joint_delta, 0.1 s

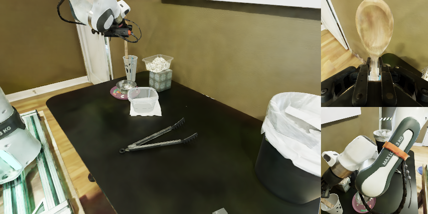R joints 21 35 18 -108 11 193 -28, 656 478 313, 58 52 -62, 70 -71 5, 20. Camera 120 -488 500, 56 61 -56, 76 -65 6

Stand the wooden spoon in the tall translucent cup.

R539603470553496570490480
